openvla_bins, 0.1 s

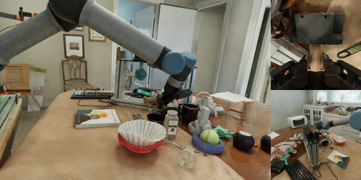R 142 81 857, -27 74 62, -82 17 -55, 26. Camera 312, 8 -97 -22

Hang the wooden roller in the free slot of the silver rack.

124 126 127 128 128 128 1
